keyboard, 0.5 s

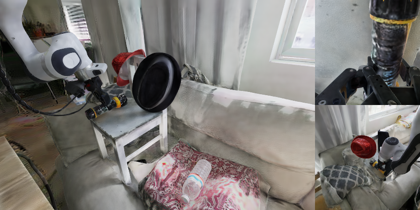R -263 335 660, 23 96 17, -70 5 72, 43. Camera 658, -3 46 89, 100 6 0

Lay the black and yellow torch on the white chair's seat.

> a3 s7 z37
